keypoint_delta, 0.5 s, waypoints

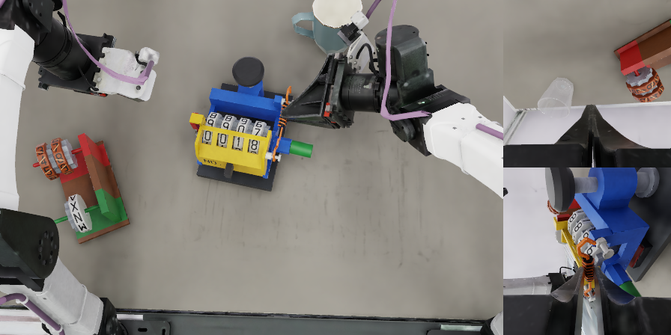R 7 761 341, -88 40 27, 42 91 3, 12. L -295 675 363, 16 98 11, -25 15 -96, 0. Camera 891, -7 95 31, 100 7 0

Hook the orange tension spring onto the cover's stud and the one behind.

R502514510501513484490492477 L500500500500500500500500500
